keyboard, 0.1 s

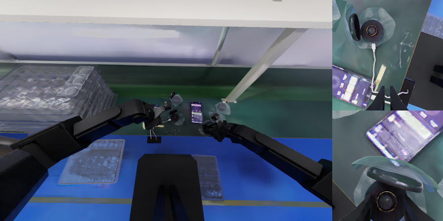R 263 534 181, -38 82 42, 74 0 67, 37. L -28 437 189, 43 89 16, 32 1 -95, 6. Base. Camera 569, 1 87 49, 100 -1 0

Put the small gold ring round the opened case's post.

R> a1 f1
